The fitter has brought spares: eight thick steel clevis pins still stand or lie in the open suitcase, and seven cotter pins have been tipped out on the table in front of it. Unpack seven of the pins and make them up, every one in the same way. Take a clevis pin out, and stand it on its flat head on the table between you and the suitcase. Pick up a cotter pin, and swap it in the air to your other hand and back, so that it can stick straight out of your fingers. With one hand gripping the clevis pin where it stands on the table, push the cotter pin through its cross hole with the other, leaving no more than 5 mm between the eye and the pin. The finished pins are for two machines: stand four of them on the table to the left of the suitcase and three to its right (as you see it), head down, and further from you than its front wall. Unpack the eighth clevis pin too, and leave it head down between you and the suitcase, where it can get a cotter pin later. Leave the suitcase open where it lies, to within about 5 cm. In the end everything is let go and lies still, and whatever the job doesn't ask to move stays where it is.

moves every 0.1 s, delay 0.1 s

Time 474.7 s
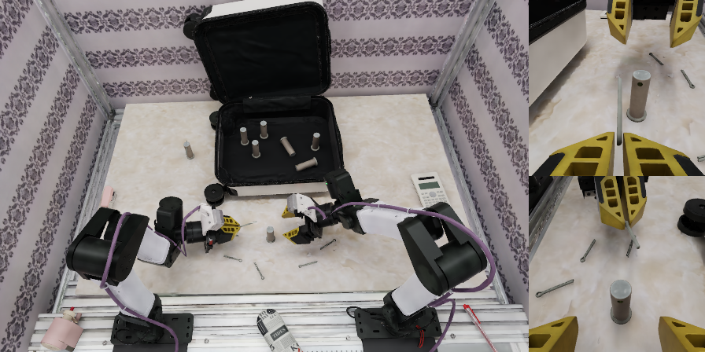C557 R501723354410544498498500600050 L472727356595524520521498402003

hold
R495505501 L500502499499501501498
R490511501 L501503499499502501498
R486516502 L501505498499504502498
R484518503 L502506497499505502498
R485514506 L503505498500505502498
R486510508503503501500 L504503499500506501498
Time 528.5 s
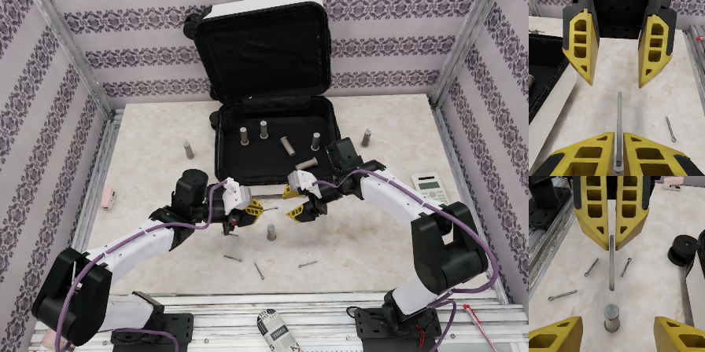C557 R502705359411545488485496599044 L489702355593534516517497402003

R487494498496497505500
R487495498497497505500
R487496498497497504500
R490497499497497504500
R493498499497497503500
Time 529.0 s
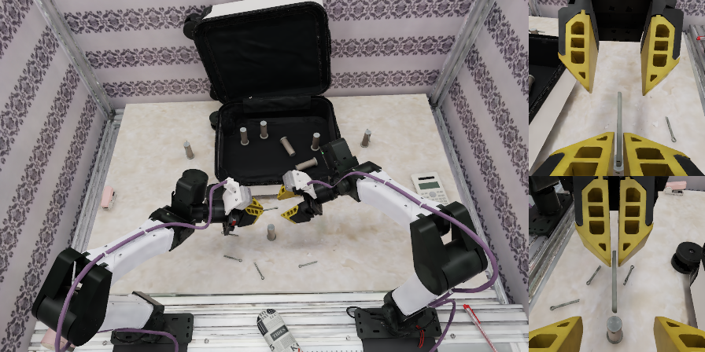C557 R499704358411544487485497599044 L489702355593534516517497402003

R495499500497498503500
R496499500497498503500
R496499500497497503500
R496500499497497503500
R496499499498497503500
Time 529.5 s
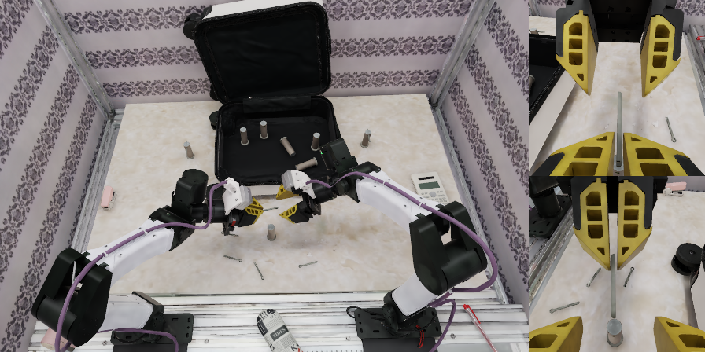C557 R498704358411543487485499599044 L489702355593534516517497402003

R497496499499497503500
R497494500500498503500
R498495500
hold
hold
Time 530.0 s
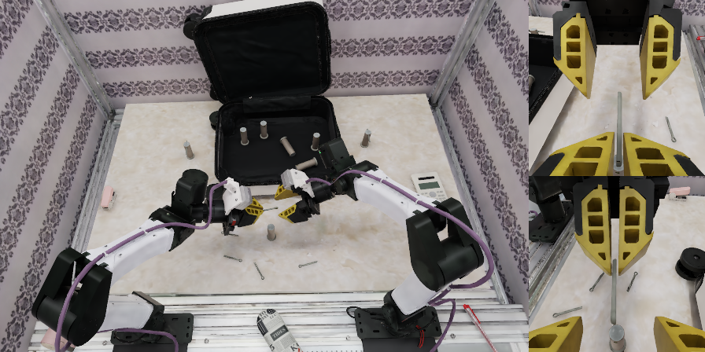C557 R497703358410540484483500599044 L489702355593534516517497402003

hold
hold
R500501500501500499478
R499501499501500498478
R498501498501501498489
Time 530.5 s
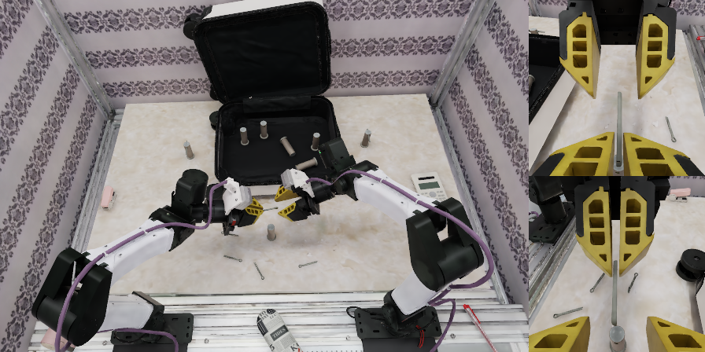C557 R497703358410540484482500598028 L489702355593534516517497402003

R499501497501501497500
R500502499501502497500
R502502501501502497500
R502502501501503497500
R502502502501503497500
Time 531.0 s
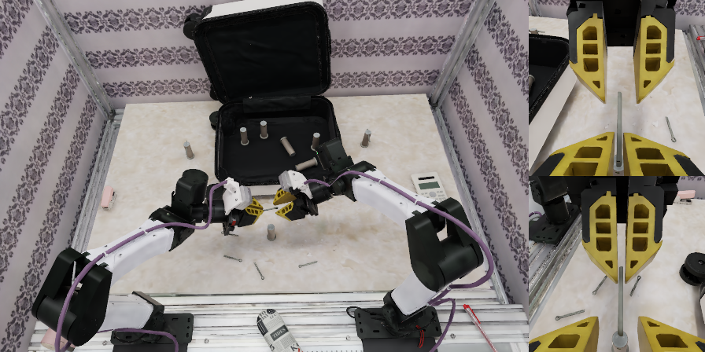C557 R496703357410540482481500598023 L489702355593534516517497402003

R503502502501503497500
R503501501501502498500
R502500500
R502499500
R502498499
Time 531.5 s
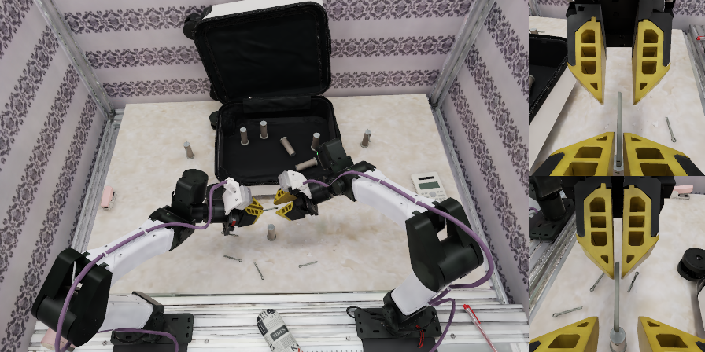C557 R496704357411542484482500598023 L489703355593534516517497402003

R501498499
hold
R501501499
R501502499
R501502499
R501502499
R501502499
R501502499
R501502499
R501502499
R501502499
hold
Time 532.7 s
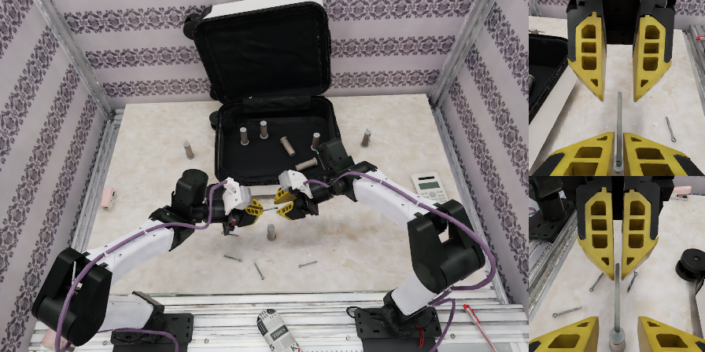C557 R497703357411542485483499598023 L489703355593534516517497402003

hold
hold
R500500499499500500477
R500500499499500500477
R500500499499500500493
hold
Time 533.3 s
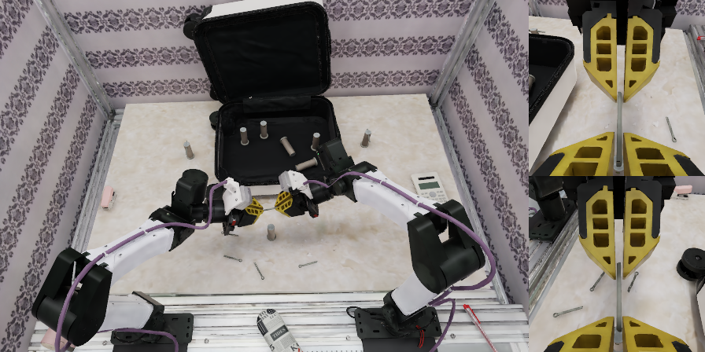C557 R497703357411542485483499598003 L489703355593534516518497402003

hold
hold
L500500500500500500528
L500500500500500500528
L500500500500500500518
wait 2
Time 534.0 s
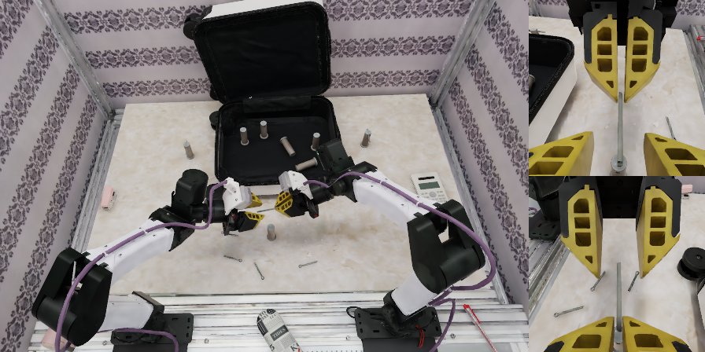C557 R497703357411542484483500598003 L489703355593534516518497402030

hold
L495503500500502501500
L489506499500503502500
R506502500501502501498 L485514498500506503521
R513504501501505502498 L484521497499508505521
R520510502501508505498 L489528494499510505511
R523511507504511507498 L494531493499511505500
R520515508505512509498 L499526493500510504500
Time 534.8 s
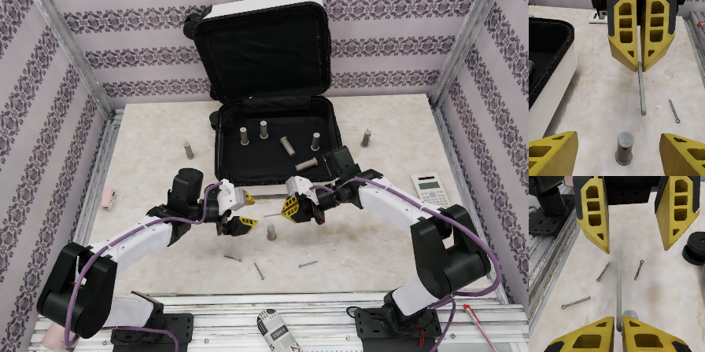C557 R502708355410542488489505599003 L484709357592538512514498401050

R516518509507512511498 L500523494500509503500
R510517512508512511498 L500517495500507502500
R507513515510511511498 L500514496500506501500
R502500517511507509498 L500508496500505500500
R501498518511506508498 L500507497500505500500
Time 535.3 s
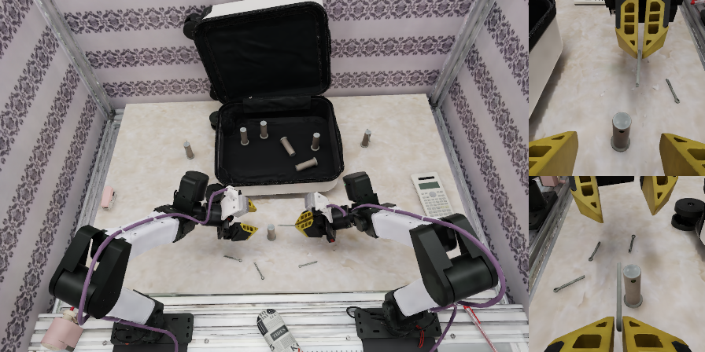C557 R510721353407536502505507600003 L484717356591542506508497400051

R502502516509506507498 L500506497501505500500
R502505511506505505498 L500505497500504500500
R502506509506505505498 L501505498500504500500
R502503511507504505498 L501506498500504500500
R502503511506504504498 L501505498500504500500
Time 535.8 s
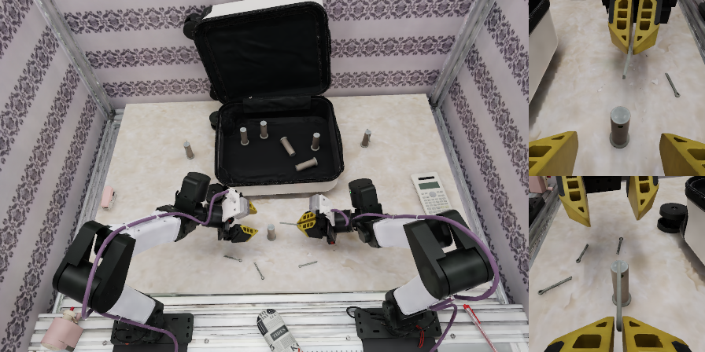C557 R511723355405531509510504599003 L484720356590543504506498400051

R502502511506504503498 L501504498500504499500
R502501510506504503498 L501503498501504499500
R502501508506503502498 L501503498500504499500
R503503508505503502498 L501501499501504499500
R503504509505504502498 L502499499501504499500
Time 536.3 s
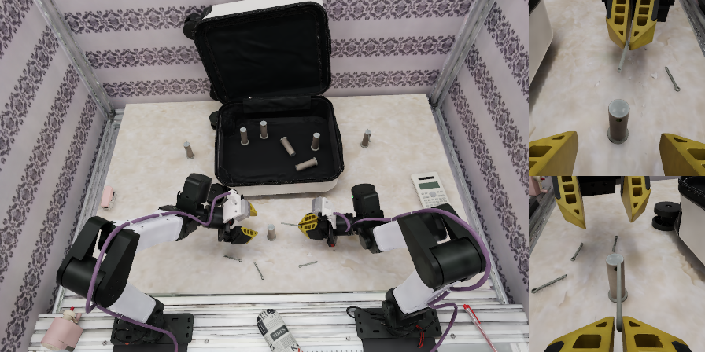C557 R512725355405528512513503599003 L484722355589545503505497400051

R503506509505504502498 L502498499501503498500
R503507508504504502498 L502497499501503498500
R502502509506504502498 L502497499500503498500
R502499509506503501498 L501497499500503499500
R501497510506503501498 L501497500
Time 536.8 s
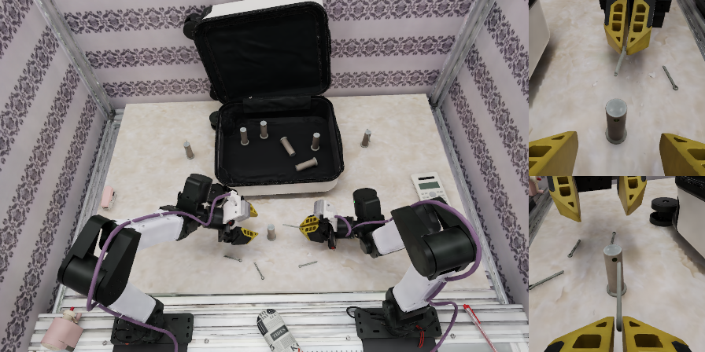C557 R513728355405527514516504599003 L485723355590544501503497400051

R501498510505503500498 L501496502
R501498509505503500498 L500498502
R501499509505503500498
R501500508504503500498 L499502500
R501501507503502500498 L499501500
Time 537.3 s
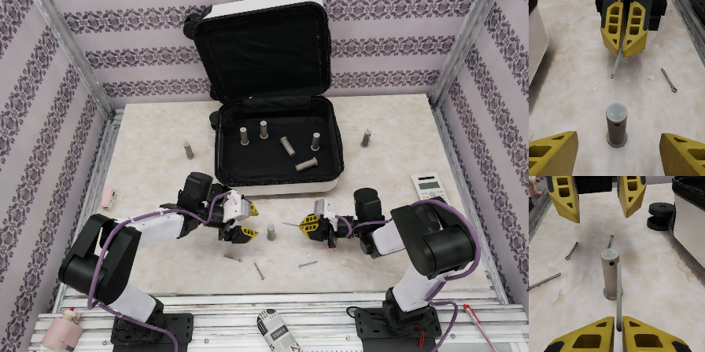C557 R513727356405526515516501599003 L485722355590543500501498400051

R501500504
R501500503
hold
hold
hold
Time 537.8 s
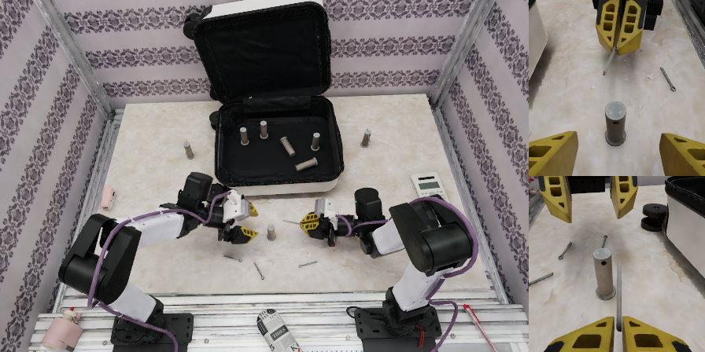C557 R513727357405525517518500598003 L485722355590544499501497400051

hold
R499501499 L505506501
R499502499500498499498 L509512502
R498503498 L514517502
R497504498500497498498 L516517503
R497505498499496498498 L516514503503498499500
R496506498499495498498 L513512503503497499500
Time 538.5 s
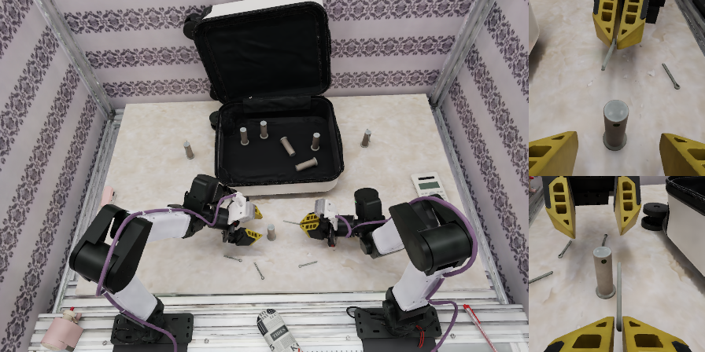C557 R513728357405526517517499598003 L488727355590544497499495400051

R495505498499495498498 L511510503503497500500
R495504497499495499498 L509511501502497500500
R494502496499495499498 L507512499501497501500
R493502496499495499498 L507512499
R492501497499495500498 L506512498
